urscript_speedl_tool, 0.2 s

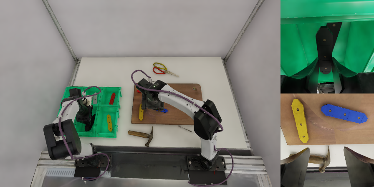R 42 863 421, 0 96 29, 100 1 -5, 69. L -344 926 373, 2 99 16, 100 -1 -6, 24. Camera 975, -3 85 52, 100 3 0

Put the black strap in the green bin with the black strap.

speedl(in_tool([-0.002, 0.129, -0.033, -0.01, 0.12, -0.02]), a=5) # right
rq_move(51) # right
speedl(in_tool([-0.001, 0.002, -0.004, -0.01, 0.01, 0.00]), a=5) # left
rq_move(147) # left
